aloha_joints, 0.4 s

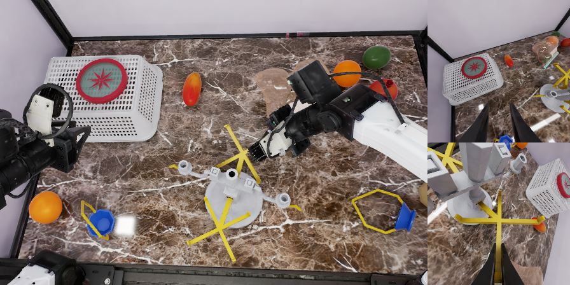R joints 41 108 89 -45 -31 -86, 303 -54 159, -2 65 -76, 76 50 42, 8. L joints -16 51 63 -47 3 3, 270 313 291, 76 -28 -59, -34 -94 0, 33. Camera -6 -5 850, 41 8 -91, 4 -100 -7
[-0.272, 0.896, 1.097, -0.824, 0.055, 0.044, 0.35, 0.719, 1.880, 1.558, -0.778, -0.547, -1.503, 0.08]

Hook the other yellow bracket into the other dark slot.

[-0.272, 0.896, 1.097, -0.824, 0.055, 0.044, 0.36, 0.597, 2.163, 1.730, -0.963, -0.860, -1.535, 0.00]
